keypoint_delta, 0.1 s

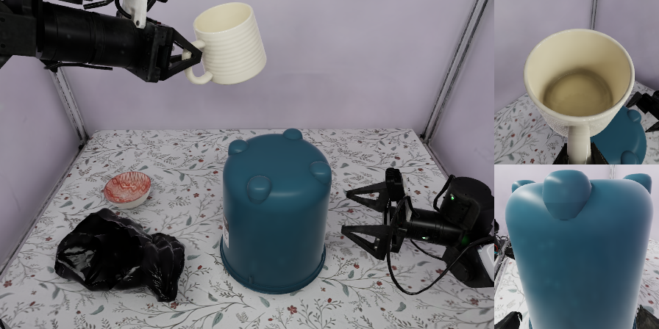R 191 475 424, -95 4 31, 32 2 95, 94. L -85 183 466, 69 39 62, 67 -1 -74, 16. Camera 651, -1 64 77, 100 1 0

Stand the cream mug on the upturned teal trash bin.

R500500500500500500500500500 L541511497492508503514508480
